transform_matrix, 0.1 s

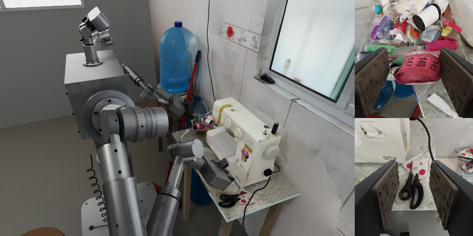R 338 -368 177, 73 0 -68, 0 -100 0, 28. L 445 176 96, 71 -29 -64, -36 -93 3, 46. Camera -45 -804 821, 31 77 -56, 93 -38 0
right matrix: 0.682 0.002 0.731 0.338 0.001 -1.000 0.002 -0.368 0.731 -0.001 -0.682 0.177; gripper: 0.028
left matrix: 0.606 -0.359 0.710 0.445 -0.209 -0.933 -0.293 0.176 0.768 0.029 -0.640 0.096; gripper: 0.046

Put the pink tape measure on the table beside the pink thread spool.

right matrix: 0.683 0.003 0.730 0.338 0.001 -1.000 0.003 -0.368 0.730 -0.001 -0.683 0.177; gripper: 0.027
left matrix: 0.626 -0.358 0.693 0.442 -0.198 -0.932 -0.302 0.141 0.755 0.052 -0.654 0.086; gripper: 0.041
